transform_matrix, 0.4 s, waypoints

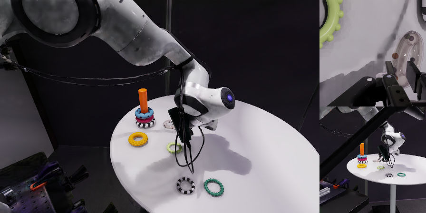R 684 -66 42, 15 69 -71, 16 69 70, 22. Camera 180 -472 501, 61 63 -48, 71 -70 -1
matrix: -0.975 0.163 0.148 0.684 0.220 0.694 0.686 -0.066 0.009 0.701 -0.713 0.042; gripper: 0.022

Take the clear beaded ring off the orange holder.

matrix: -0.976 0.159 0.152 0.687 0.220 0.691 0.688 -0.066 0.005 0.705 -0.709 0.025; gripper: 0.035
